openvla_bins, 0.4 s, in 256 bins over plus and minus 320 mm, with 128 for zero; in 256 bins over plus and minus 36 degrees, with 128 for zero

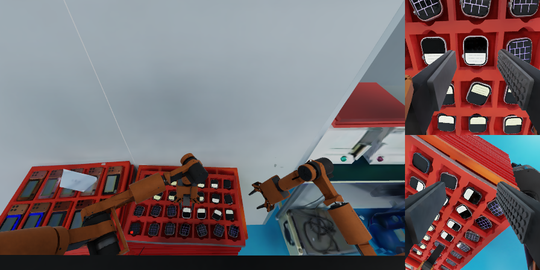R 230 285 840, -25 53 81, 44 81 -39, 54. L -72 328 881, -7 74 66, -100 -6 -4, 45. Base. Camera 926, 0 -69 -72

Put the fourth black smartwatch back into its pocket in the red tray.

128 128 128 128 128 128 194 128 126 126 128 128 128 163 128 128 128
